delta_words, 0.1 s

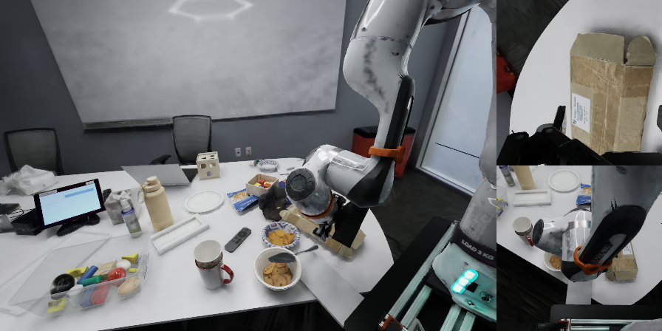R 257 475 530, 49 74 46, -57 67 -48, 88. Camera 626, -3 41 91, 100 7 0

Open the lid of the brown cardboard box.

R right 18 down 70 away 7 cw 1 tipright 2
